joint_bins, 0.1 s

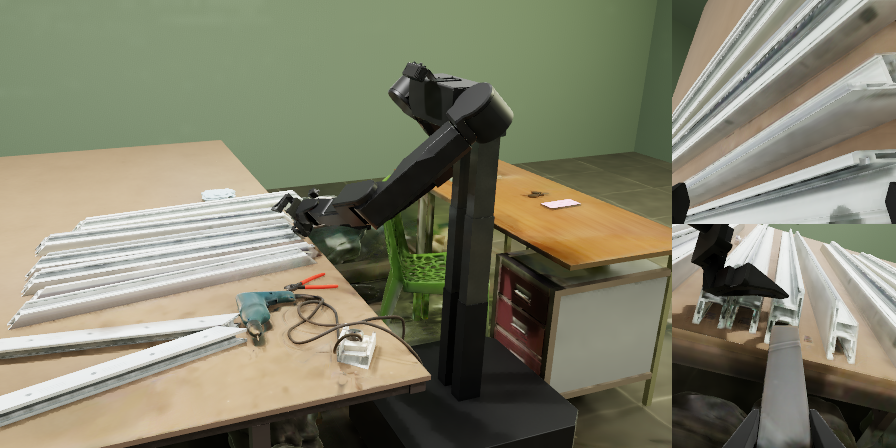R joints 44 18 -9 -96 -6 0 -29, 187 -344 41, 99 2 -12, 5 -97 25, 25. L joints 46 14 -98 54 2 9 -13, 393 -325 83, 44 -82 -35, -65 -2 -76, 99. Camera 947 1683 820, -32 -88 -34, -94 34 0

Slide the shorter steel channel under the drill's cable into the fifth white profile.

127 128 128 128 127 128 129 0 128 128 128 128 128 128 127 255
